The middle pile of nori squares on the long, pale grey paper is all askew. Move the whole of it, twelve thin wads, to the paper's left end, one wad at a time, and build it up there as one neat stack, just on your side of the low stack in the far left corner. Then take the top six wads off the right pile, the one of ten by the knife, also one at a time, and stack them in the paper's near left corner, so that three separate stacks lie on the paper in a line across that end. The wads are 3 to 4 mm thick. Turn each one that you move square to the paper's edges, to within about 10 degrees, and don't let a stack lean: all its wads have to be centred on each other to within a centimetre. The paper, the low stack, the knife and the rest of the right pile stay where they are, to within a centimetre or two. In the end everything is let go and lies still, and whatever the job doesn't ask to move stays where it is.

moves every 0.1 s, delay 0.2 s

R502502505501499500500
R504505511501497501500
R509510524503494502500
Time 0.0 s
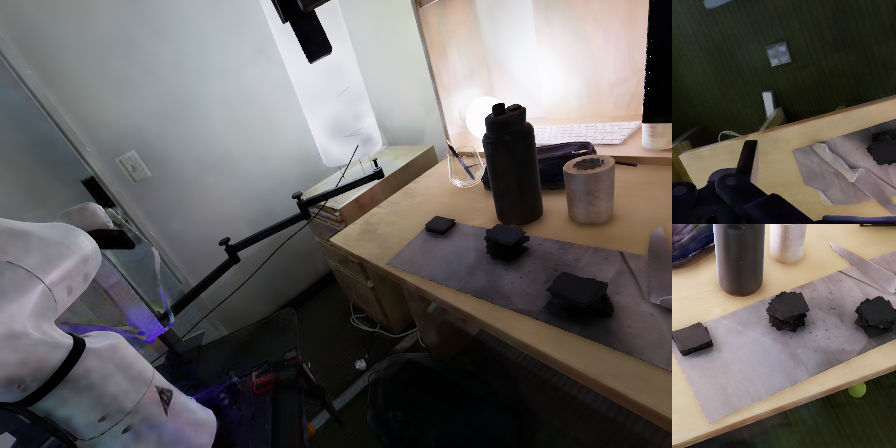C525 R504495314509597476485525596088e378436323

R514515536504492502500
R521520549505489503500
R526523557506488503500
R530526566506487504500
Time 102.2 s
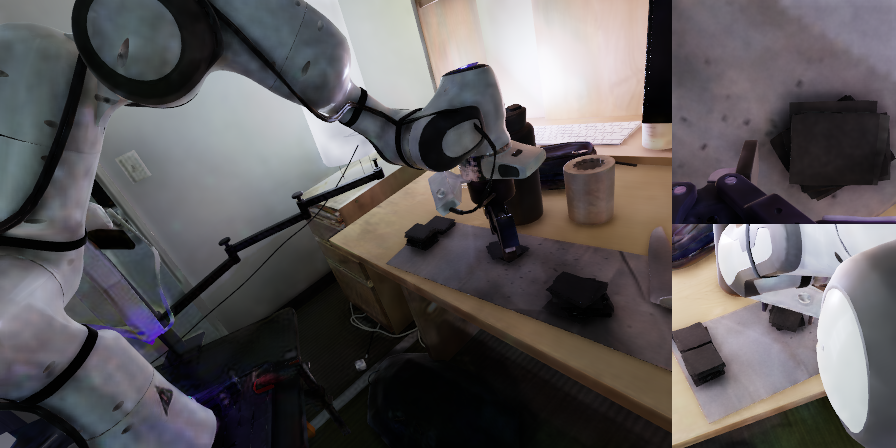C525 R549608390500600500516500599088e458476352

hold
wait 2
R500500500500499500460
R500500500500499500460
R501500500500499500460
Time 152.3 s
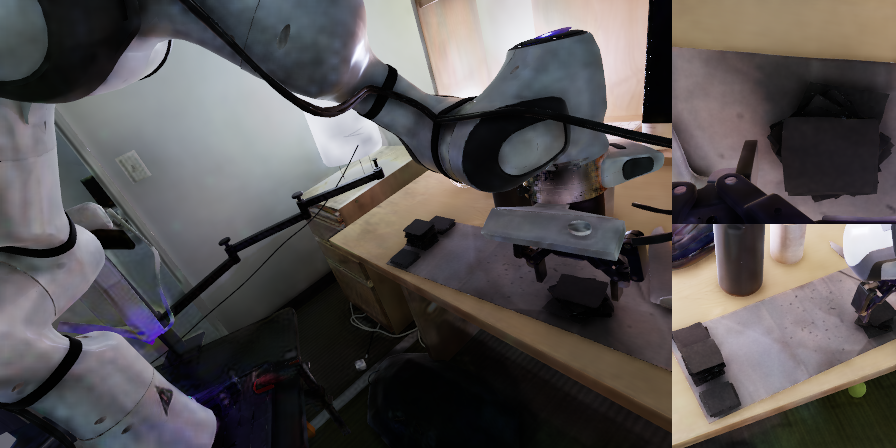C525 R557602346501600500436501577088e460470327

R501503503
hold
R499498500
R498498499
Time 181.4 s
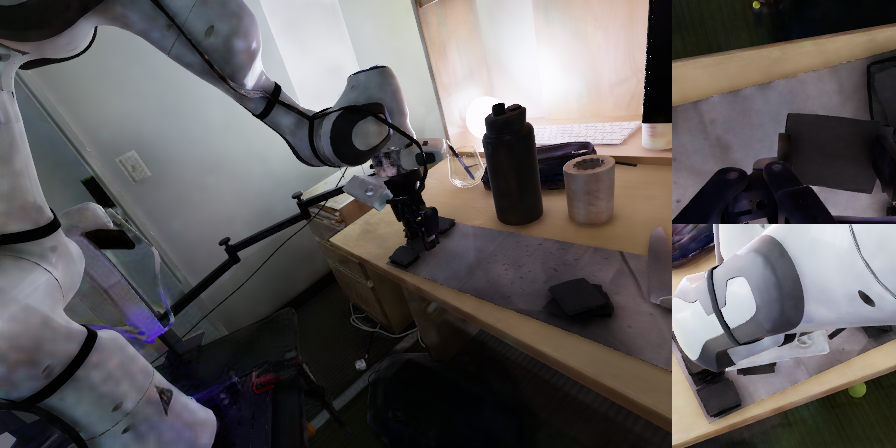C525 R511595400497600500459499591051e440453347

R486521523501476498490
R497525514501480498490
R505525508502486498490
R509522506502491498490
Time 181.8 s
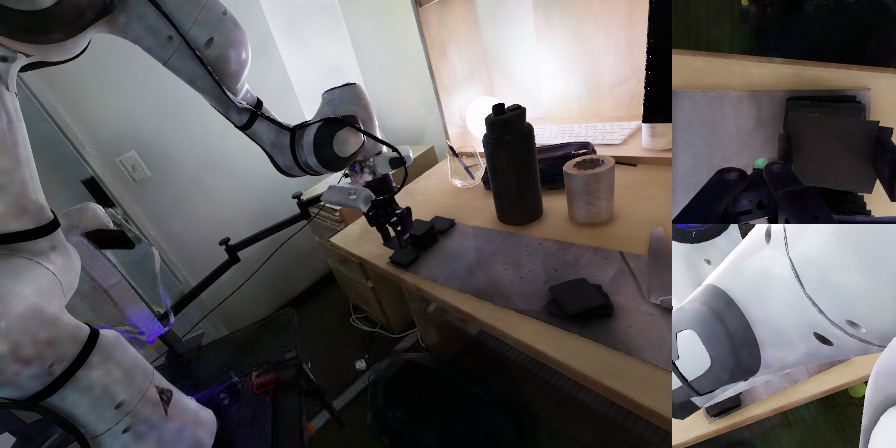C525 R500598410498600499439500579051e438454351

R510517506502493498490
R512512505502495498490
R512507506502495498490
R512505506502495498490
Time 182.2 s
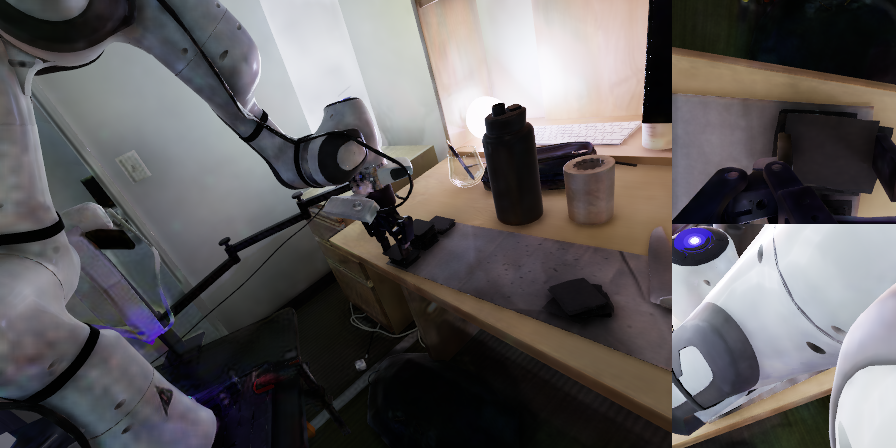C525 R498603411498600499435499576051e440456352

R512503506502495498490
R512503506502496498490
R512503506502496498490
R511504505501497498490
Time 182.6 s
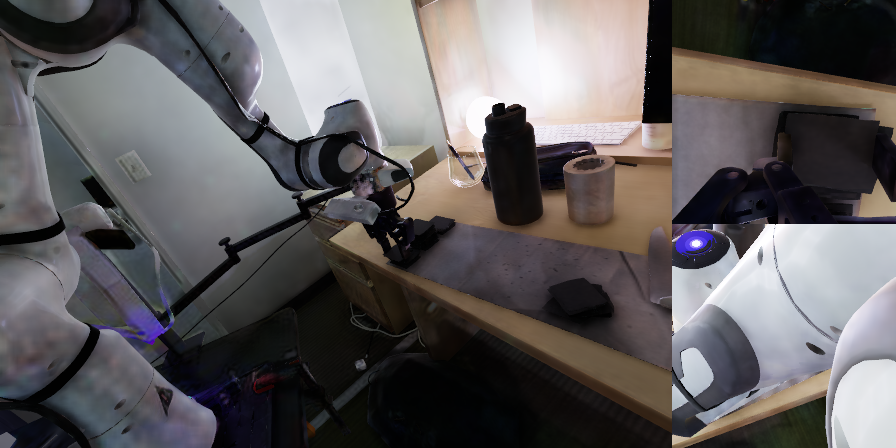C525 R498604411498600499434499575051e441457352

R509503504
R505503503
R502501502
hold
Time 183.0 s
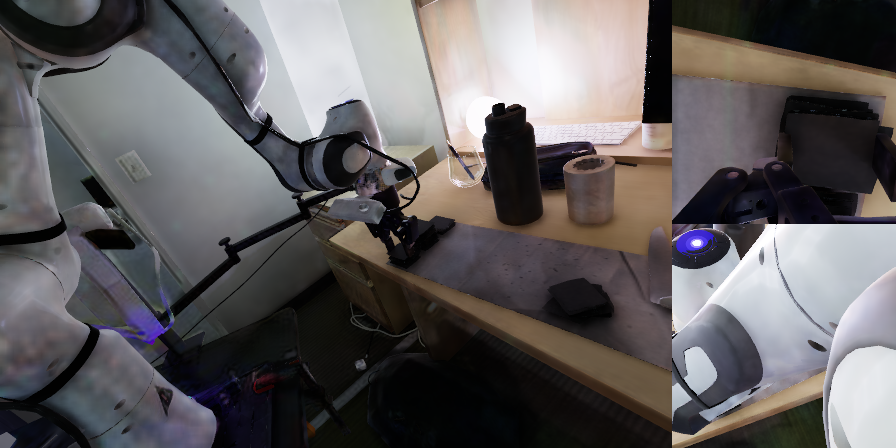C525 R501605412500600500432500573051e442458353

hold
R499498500
R498499500
R498499500
R498499500
R498499500
R498499499
R499499499
R499499499
R499499499
R499499499
R499499499
R499499499
R499499499
R499499499
R499499499500500500537
R499499499500500500537
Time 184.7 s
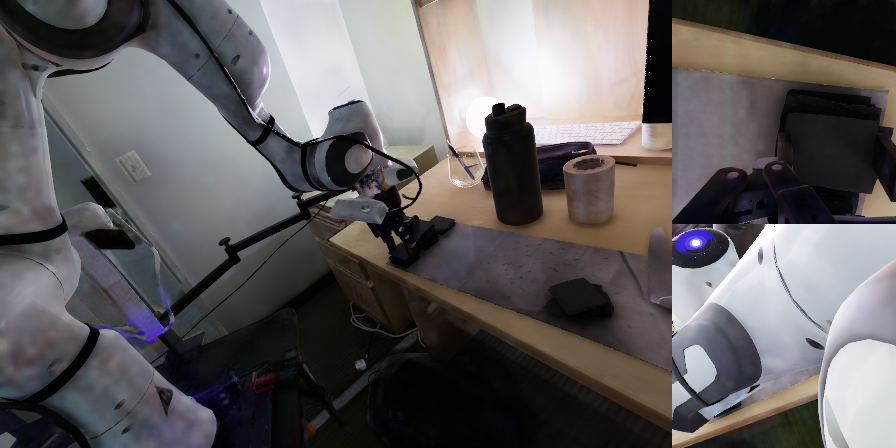C525 R502605412500600500431500573051e443458353

R499499499500500500537
R499499499500500500530
R499499499500500500522
R499499499500500500513
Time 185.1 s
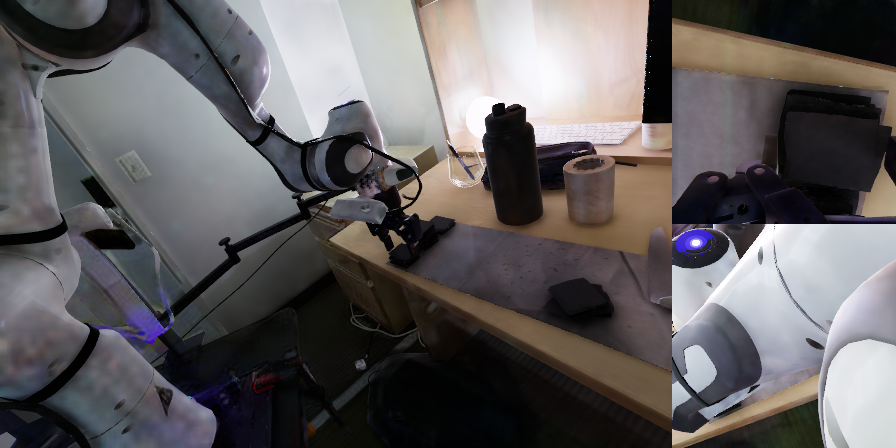C525 R502605412500600500431500573070e443458353

R499493499500500500505
R500487500
R505476494500505500500
R510468487500510501500
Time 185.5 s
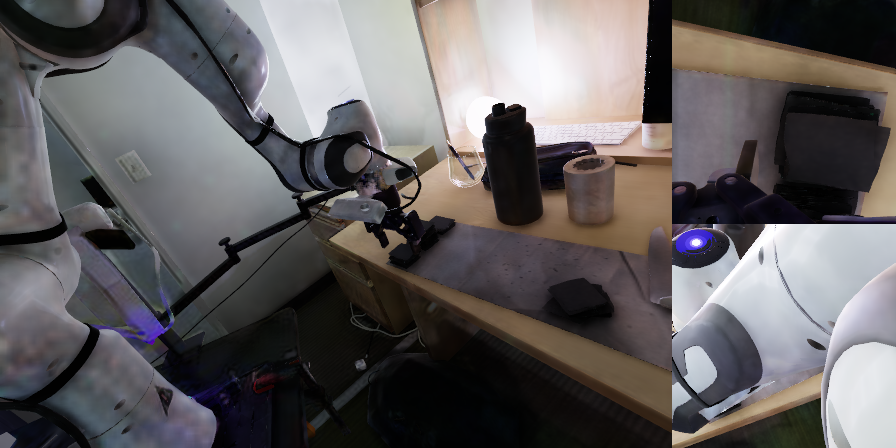C525 R501604412500600500431500573088e442457352

R522469471499515502500
R532473458500518502500
R543484446500520502500
R550493439500520502500
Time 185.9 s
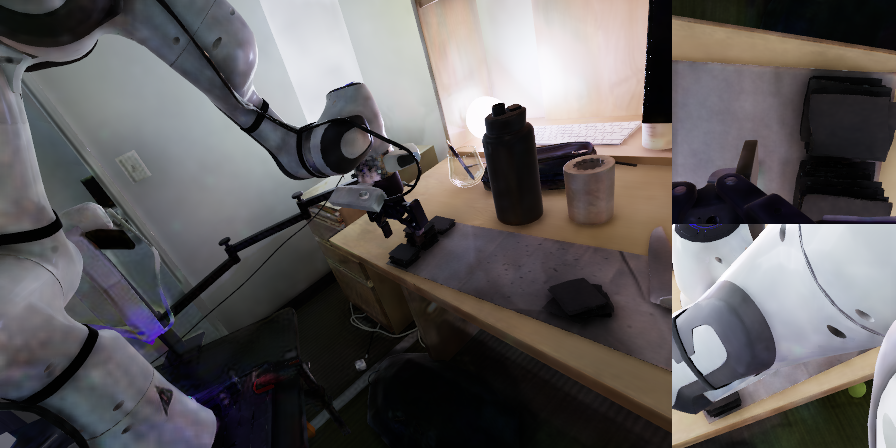C525 R506597408501600500437500578088e440454349

R554500437500520502500
R556502440500520502500
R558504443501519502500
R560506446501519503500
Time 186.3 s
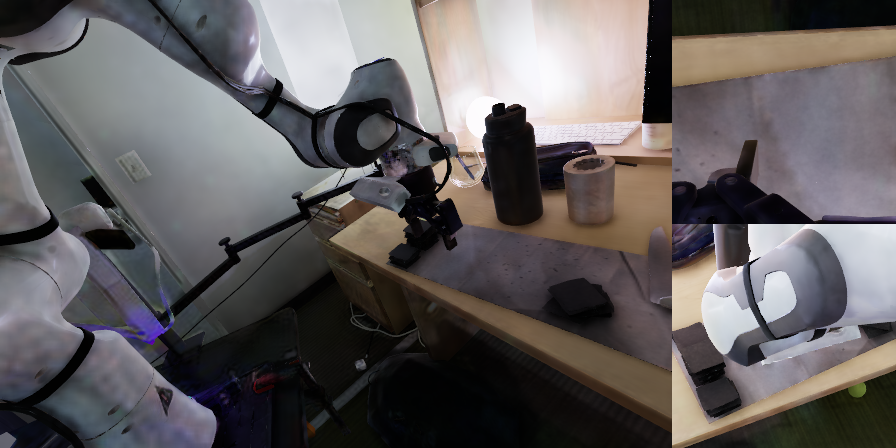C525 R521592388502600500455501589088e441453342

R562508447501519503500
R564509446501518503500
R562513449501518502500
R560517453501518502500
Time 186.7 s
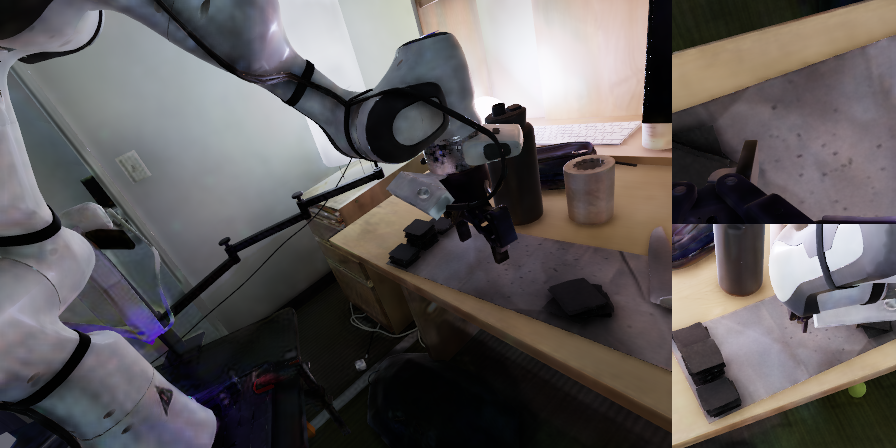C525 R537591368502600499474501596088e446455337

R550527463502518502500
R542535473502518502500
R530539487501515503500
R520540497501513503500
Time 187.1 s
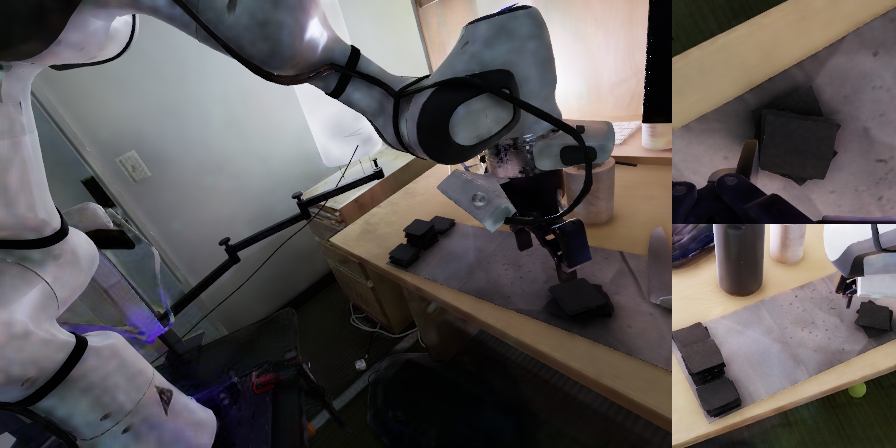C525 R551593351502600499491501600088e453462333

R514533505501509502500
R511527507501506501500
R510519507501503501500
R510515506
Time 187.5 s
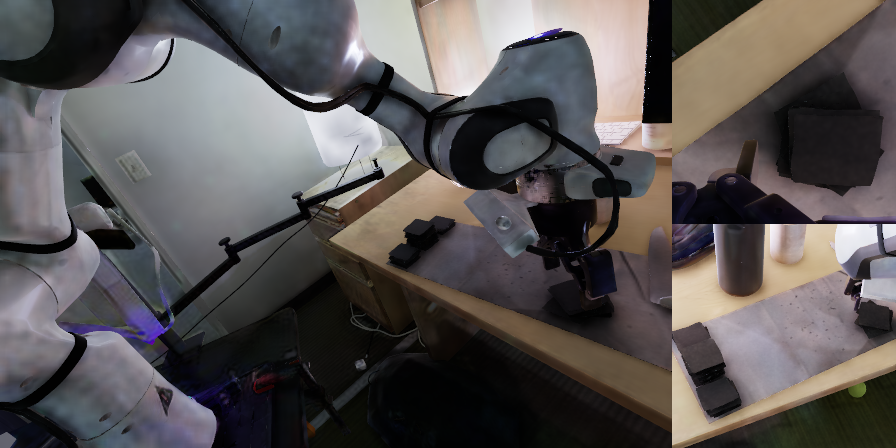C525 R555602347500600500502500600088e458469332

R509511506
R508510506
R508509506
R508509506
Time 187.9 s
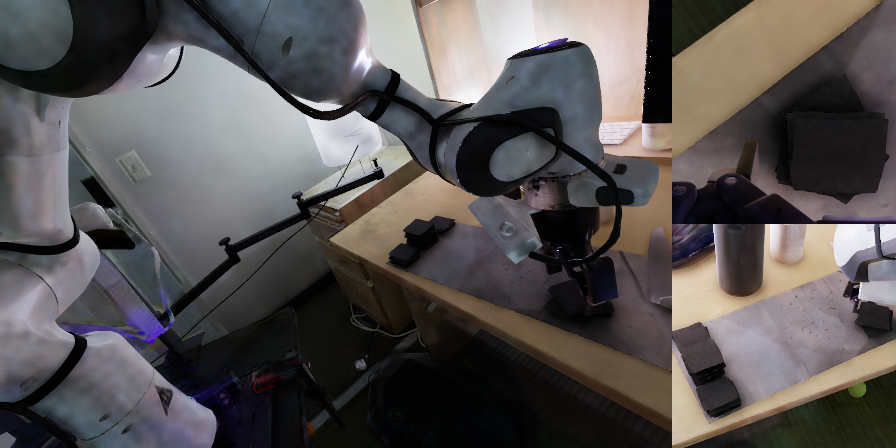C525 R556604347499600500503500600088e460471332

R508509506
R506509505
R504507503
R503504501
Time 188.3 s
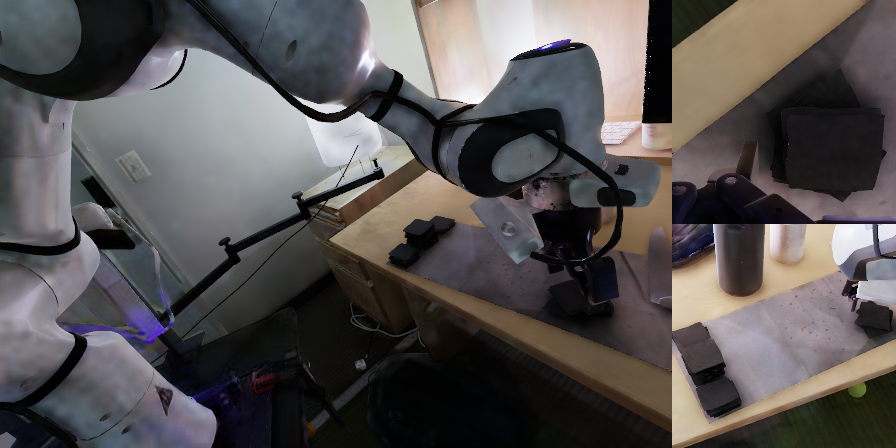C525 R557605348500600501504499600088e460472332

hold
R500498498
R498497498
R497497499
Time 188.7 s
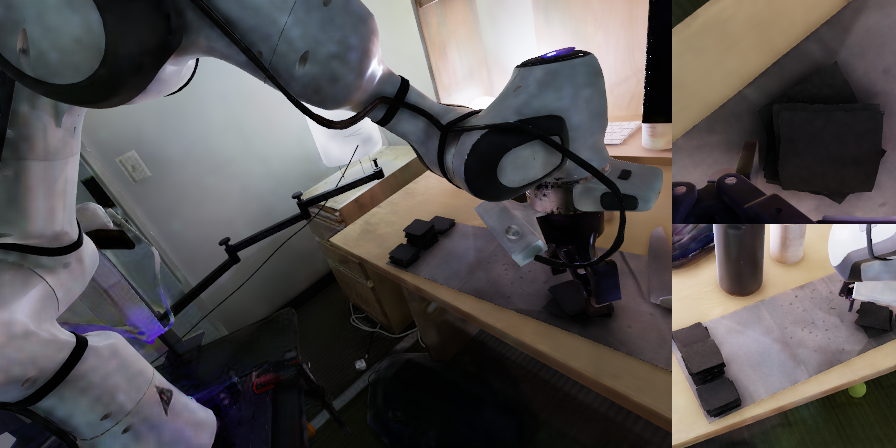C525 R558607349500600501504499600088e462474334

R497498500
R497498500
R497498500
R497498500
R497497500
R498497500
R498498500
R498498500
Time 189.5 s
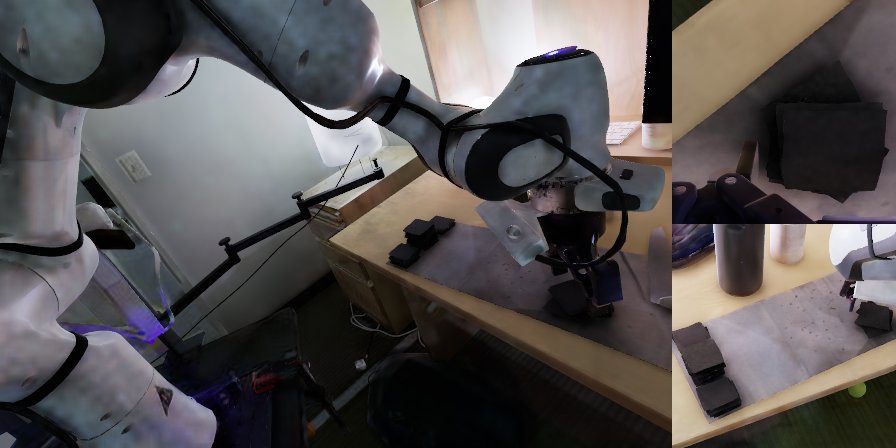C525 R558607348499600501504499600088e462474333

R498499500
R498500500
R498501500
R498501500
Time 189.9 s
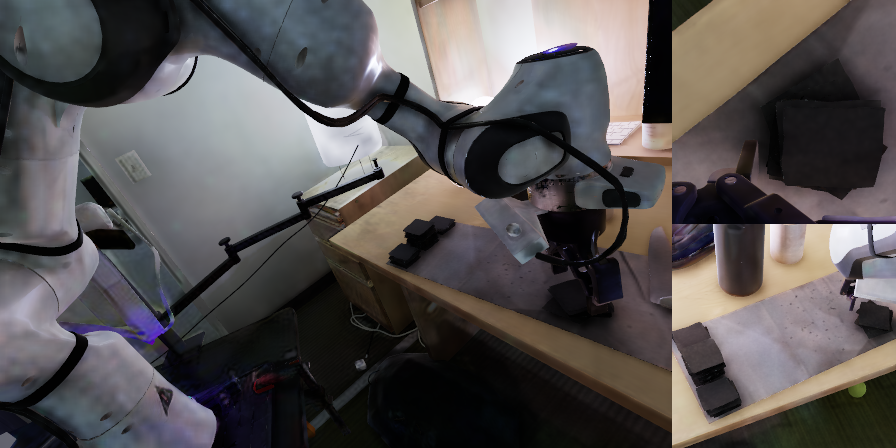C525 R558606348499600501504499600088e462473333

hold
hold
hold
hold
hold
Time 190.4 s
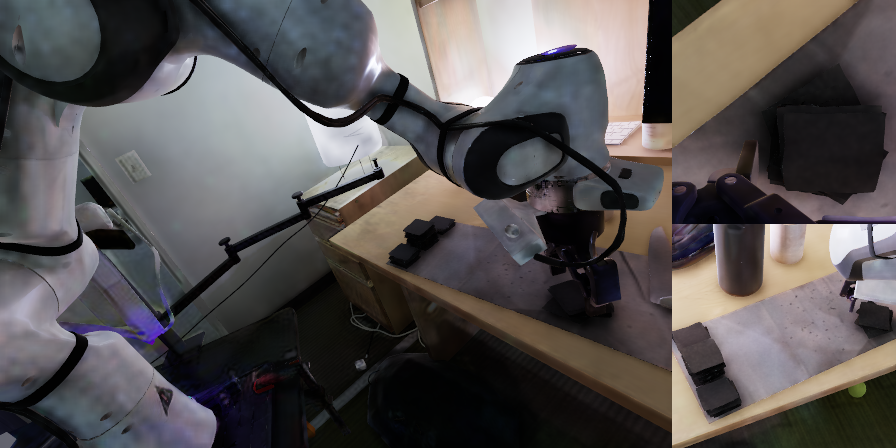C525 R557607348499600501504500600088e461473333

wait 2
R501500500500500499460
R501500500500499499460
R501500500500499499460
R501500500500499499460
R501500500500499499460
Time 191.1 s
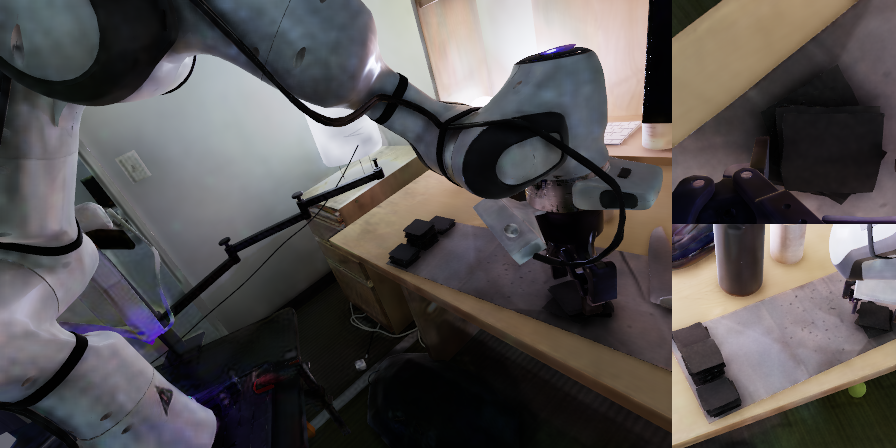C525 R557607349499600501504499600072e461473333

R501500499500499499460
R500501499500499500460
R500501499500499500460
R500501499499500500460
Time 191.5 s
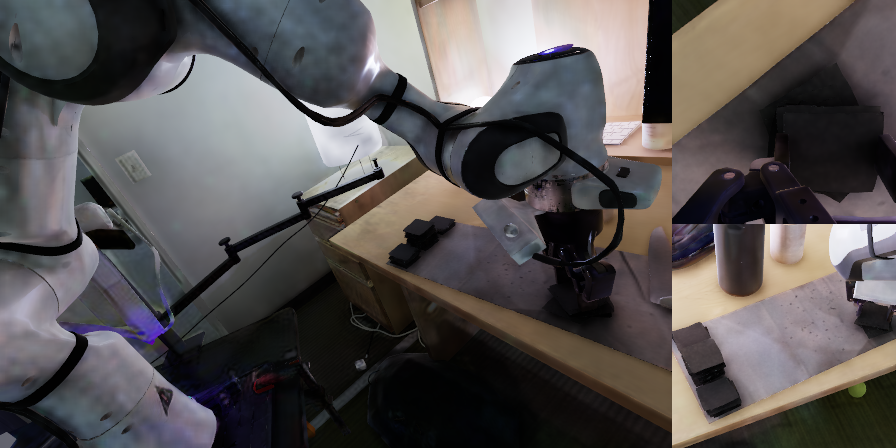C525 R558606349500600501504499600054e461473333

hold
R500494499
R500488499
R496475504499496500490
R491464508499492500490
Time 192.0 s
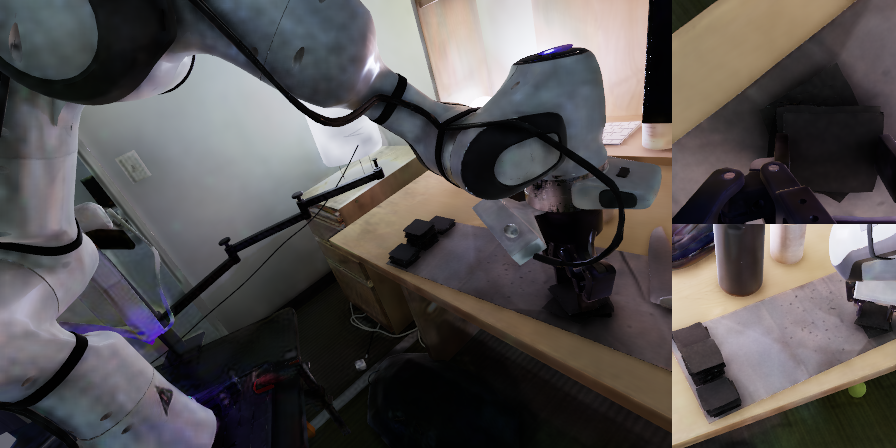C525 R558606349500600501504499600054e461472333

R475464523499488501490
R460467536499486502490
R446477549499485502490
R438486556498484502490
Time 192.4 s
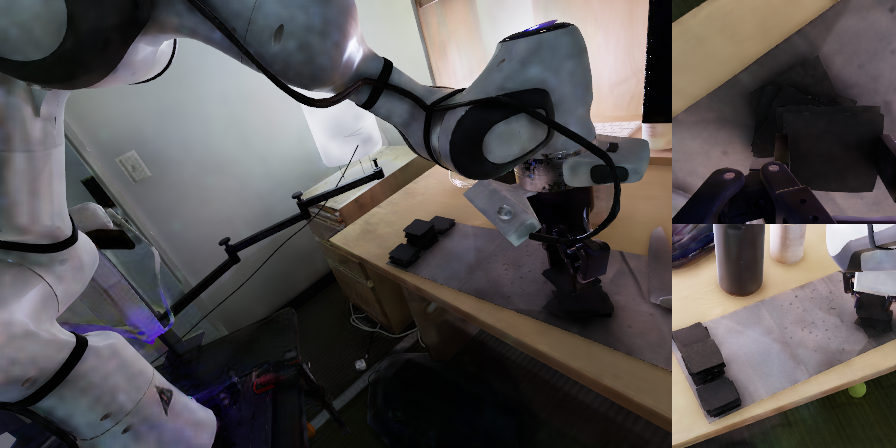C525 R556598353502600501496499600054e457468334

R435493559498484501490
R436496559498484500490
R438497558499485500490
R440496557499486499490
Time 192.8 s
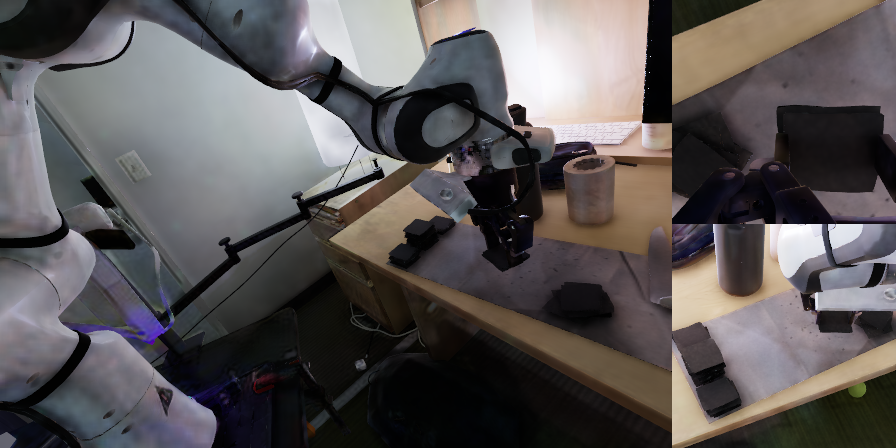C525 R539595371499600502479498598054e450459338

R443496557499486499490
R444495557499487498490
R447497555499488498490
R451499552499488498490
